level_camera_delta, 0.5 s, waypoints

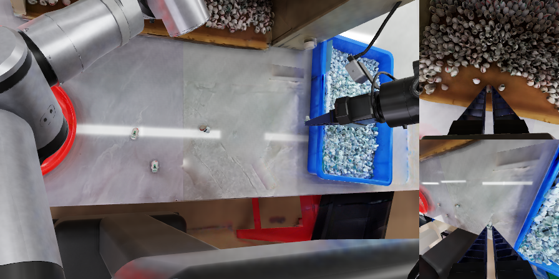R 512 609 119, -41 91 -2, 91 41 5, 12. L 103 682 362, -9 91 41, 97 0 23, 14. Camera 715, 40 91 10, 92 -40 0

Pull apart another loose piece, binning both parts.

R650503495502500467488 L499481486496505501512
